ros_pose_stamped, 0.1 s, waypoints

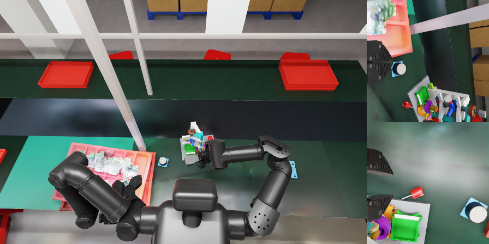R 378 -46 114, 15 15 -98, 94 27 19, 36. L 233 284 230, 79 -25 -57, -30 -95 0, 0. Camera -89 12 1319, 53 3 -85, 3 -100 -2
right_pose: {position: {x: 0.3781, y: -0.0458, z: 0.1143}, orientation: {x: 0.594, y: 0.797, z: 0.108, w: 0.016}}
right_gripper: {position: 0.0356}
left_pose: {position: {x: 0.2330, y: 0.2842, z: 0.2303}, orientation: {x: 0.874, y: -0.137, z: 0.461, w: 0.070}}
left_gripper: {position: 0.0000}

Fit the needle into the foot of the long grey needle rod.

right_pose: {position: {x: 0.3809, y: -0.0235, z: 0.1038}, orientation: {x: 0.554, y: 0.829, z: 0.065, w: 0.045}}
right_gripper: {position: 0.0370}
left_pose: {position: {x: 0.2077, y: 0.3248, z: 0.2454}, orientation: {x: 0.879, y: -0.159, z: 0.442, w: 0.078}}
